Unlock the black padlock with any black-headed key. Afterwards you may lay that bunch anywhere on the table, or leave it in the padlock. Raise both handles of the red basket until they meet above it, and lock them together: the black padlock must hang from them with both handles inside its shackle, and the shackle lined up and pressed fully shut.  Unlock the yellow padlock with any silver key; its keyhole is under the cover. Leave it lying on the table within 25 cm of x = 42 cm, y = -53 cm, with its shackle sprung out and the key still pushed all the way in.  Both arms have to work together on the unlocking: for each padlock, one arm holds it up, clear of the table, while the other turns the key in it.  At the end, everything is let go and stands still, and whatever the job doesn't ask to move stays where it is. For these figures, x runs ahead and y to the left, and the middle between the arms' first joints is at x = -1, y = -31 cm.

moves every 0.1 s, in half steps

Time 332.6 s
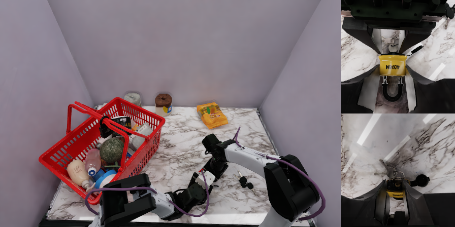C547 R548705337505600509571503430030 L542704330563536569574499432044

R515500504 L496506498
R510500501 L494506499
R504500500 L494506499
L496506498
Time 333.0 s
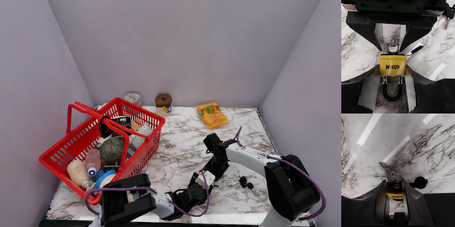C547 R549705338505599509571503430030 L542704330563536569574499432044

L494506499
L494506499
L494506499
L496506498
L496506498
L496506498
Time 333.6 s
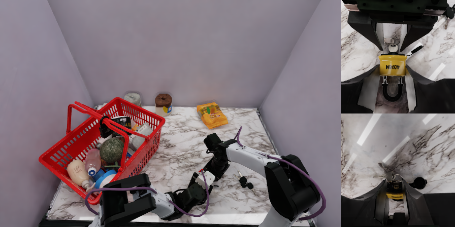C547 R550705337505599509571503430030 L542704330563536569574499432044

L496506498
L496506498
L496506498
R500500498500500502492 L496506500
R500500500500500502492 L496506500
R500500500500500502494 L494506501
L496506498
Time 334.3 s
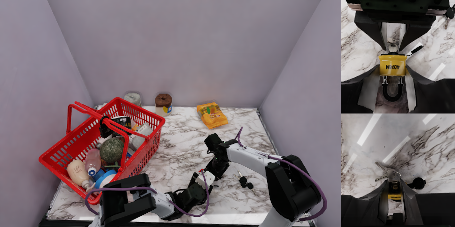C547 R550705337505599509571503430022 L542704330563536569574499432044

L496506498
L496506498
R498500498500500500493 L496504498
R498500500500500500493 L496506498
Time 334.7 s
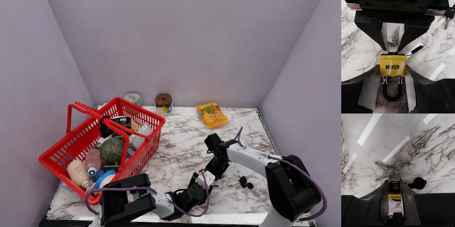C547 R550705337504600509571503430019 L542704330563536569574499432044

R498500500500500500494 L496504498
L496504500
L496506500
L498504500
L498504498
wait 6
R500500498
R498500496
R497500494
R497500494
R497500494
R497500494
R497500494
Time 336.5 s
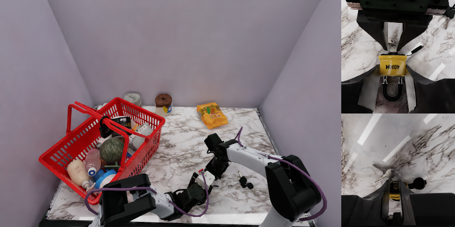C547 R550705337504600509571504430017 L542704330563536569574499432044

R497500494
R497500494
R498500496
R498500496
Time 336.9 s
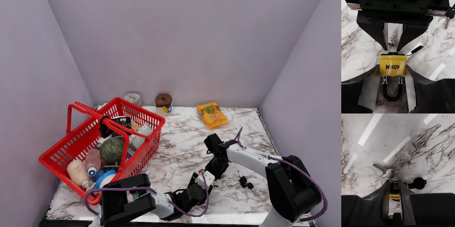C547 R550705337504599510571504430017 L542704330563536569574499433044

hold
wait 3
R496502496498500500494
R493502493498500500494
R493502493498500500495
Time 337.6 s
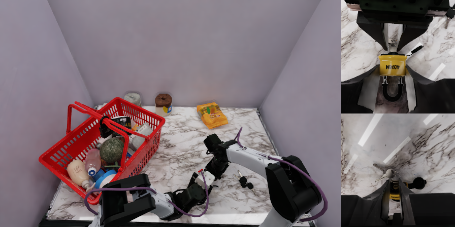C547 R549705337505599510571504429017 L542704330563536569574499433044

R495502494498500502505
R495502494
R495502494
R495502494
R495502494
R497502494
R497502494
R497502494
R497502494
R497502494
R498502496
R498502496
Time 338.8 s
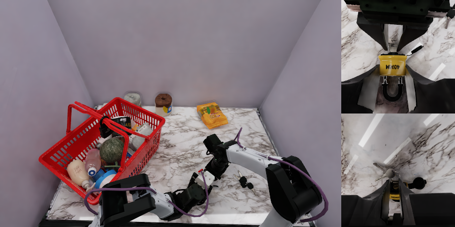C547 R549705337505599511571504429017 L542704330563536569574499433044

R498502496498500500514
R498502496
R498500496498500500496
R509500509503500494487
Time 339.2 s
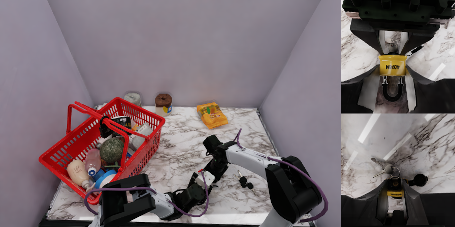C547 R547705335502600508571504430022 L542704330563536569574499433044

R511500509503502494490
R511500511503500494500
R509500509504500496500
R509498509
R509498511
R509498511
R509498511504500496509
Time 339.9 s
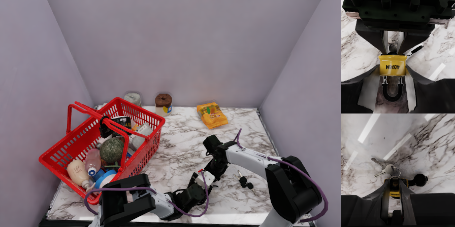C547 R548705335502600508571504430018 L542704330563536569574499433044

R509498511504500496509
R509498511504500496511
R505498511504500498505
R503498512
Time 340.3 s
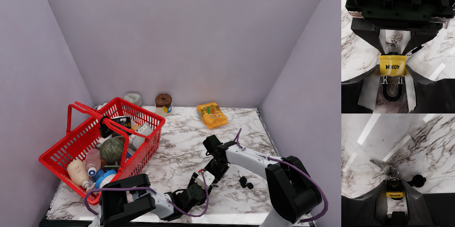C547 R548705336504600509571503430030 L542704330563536569574499433044

R501498510
R501500508
R500500504
R502494504
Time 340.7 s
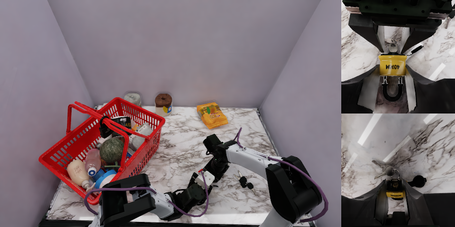C547 R549705336504599509571504430030 L542704330563536569574499433044

R503484506
R505470510
R507460509
R517428512
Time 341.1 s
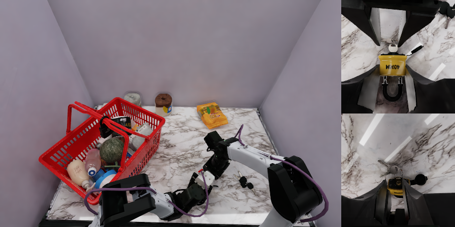C547 R549701339504599510571505430030 L542704330563536569574499433044

R524398517
R530372521
R534360518
R528402495494498499500
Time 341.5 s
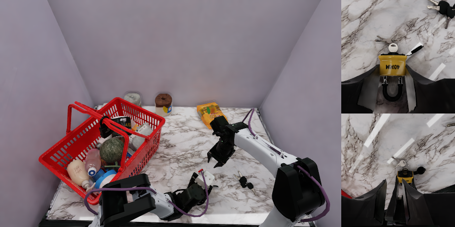C547 R553684348503599514570508429030 L542704330563536569574499433044

R517448476490496499500
R508486463488496497500
R504496467490496499500
R500496478494498501500
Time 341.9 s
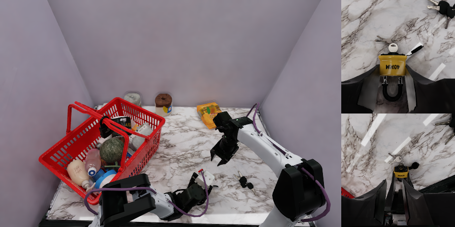C547 R555680346505599510571504429030 L542704330563536569574499433044

R498496484
R497496488
R497494490
R495496492
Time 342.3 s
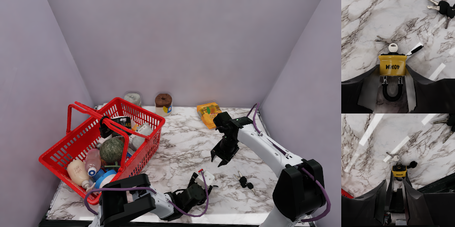C547 R555680345505599509571503429030 L542704330563536569574499433044

R497496494
R498500496
R498504498
R498504498
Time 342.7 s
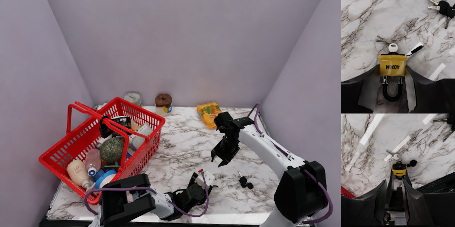C547 R555679344504599509571504430030 L542704330563536569574499433044

hold
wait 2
L502502500500500500505
L502504500
L502504502500500500514
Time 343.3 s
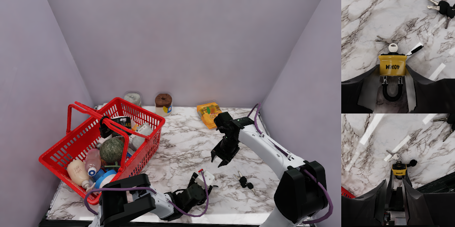C547 R555679344504600509571504430030 L541705330563537568574500433044

L502504502
L504498502
L510496497500502496491
L512496497500504496490
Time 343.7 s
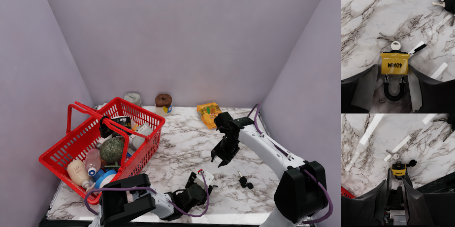C547 R555679344504600509571504430030 L540705330561538570575500434051

L510496497500504496492
L508496501
L508496499
L508496499
L508496499502502498509
L506496499502502498509
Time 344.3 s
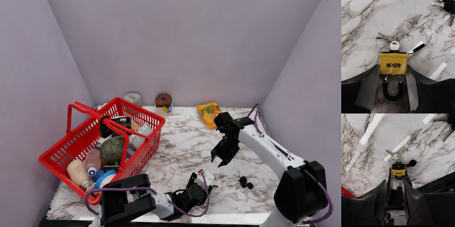C547 R555679344504600509571504430030 L540705330561538570575500434051

L506496501502502498508
L508496499
L508496499
L508496499
L508496499502502498508
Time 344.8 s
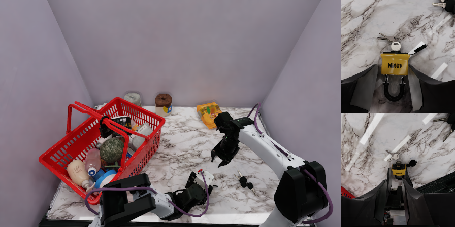C547 R555679344504600509571504430030 L540705330560538570576500435056

L508496499502502498508
L508496497502504498506
L510496497
L510496497
L510496497
L510482497
L510470497
L510456495
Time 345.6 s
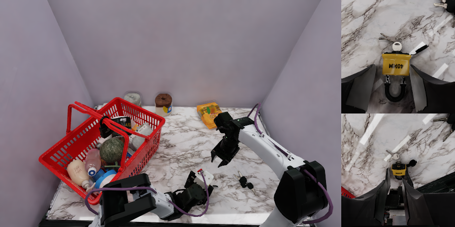C547 R555679344504600509571504430030 L540705331560538571576501435063

L510442495
L494416479502504496500
L482390464501504492500
L472362447505504487500
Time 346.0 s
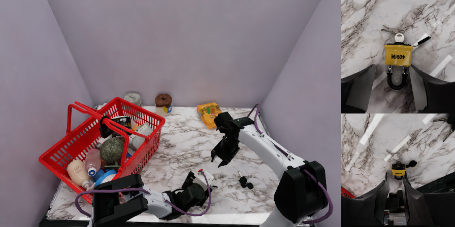C547 R555679344504600509571504430030 L535704327557547568574506433063

L490364461508502479500
L494344462511500469500
L506370485510496467500
L508394495509494469500
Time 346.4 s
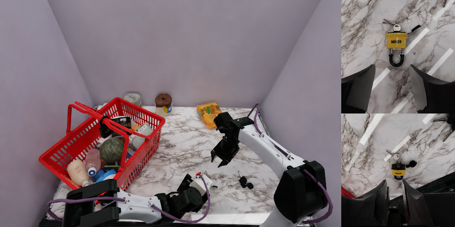C547 R555679344504600509571504430030 L530695320558549565571509430063

L521404506508492467500
L525412509508492465500
L531408511510492463500
L535404510510494459500
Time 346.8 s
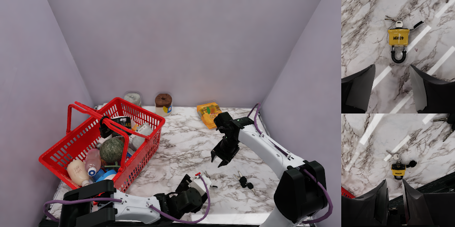C547 R555679344504600509571504430030 L528695320556550566572510431063

L535406510510494461500
L535414510510496463500
L531434509509498469500
L529456507506500477500
